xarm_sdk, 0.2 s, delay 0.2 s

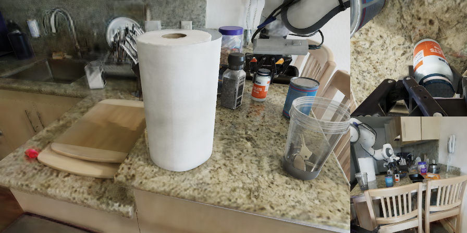R 649 -65 72, 13 -16 -98, 77 64 0, 51. Camera 258 589 369, 69 -50 -53, -60 -80 -3
arm.set_servo_cartesian([648.7, -64.6, 72.5, -180.0, 11.9, 129.6])
arm.set_gripper_position(490)

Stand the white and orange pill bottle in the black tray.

arm.set_servo_cartesian([655.9, -91.8, 121.3, -179.8, 12.1, 135.0])
arm.set_gripper_position(101)
